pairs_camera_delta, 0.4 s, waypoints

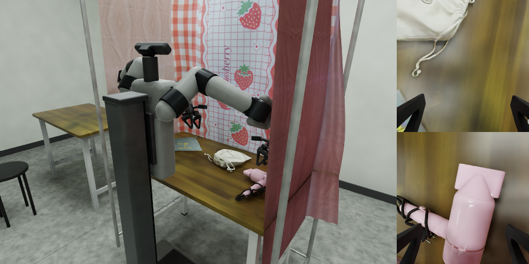R 313 154 1176, -45 87 22, 57 8 82, 90. L -20 -30 1393, 31 94 -15, -45 1 -89, 89. Camera 651, 0 -94 -34

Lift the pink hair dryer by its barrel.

R: position x=+19 y=+12 z=+2 rotation rx=-2.4 ry=+9.9 rz=+5.6 grip=-1 | L: position x=+17 y=-6 z=-2 rotation rx=-3.6 ry=-0.4 rz=-3.2
